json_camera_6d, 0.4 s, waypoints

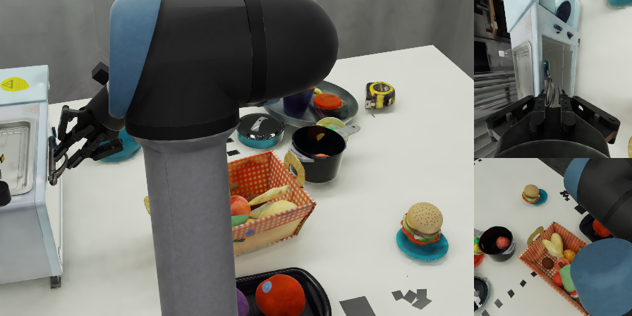R -305 -4 1190, -70 64 32, 69 47 55, 22. Camera 915, 0 -79 -61
{"arm": {"position": [-0.305, -0.004, 1.190], "rotation": [-0.201, -0.602, 0.773, 0.688, 0.474, 0.549], "gripper": 0.022}}

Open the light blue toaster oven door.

{"arm": {"position": [-0.281, 0.001, 1.200], "rotation": [-0.202, -0.600, 0.774, 0.645, 0.513, 0.566], "gripper": 0.022}}
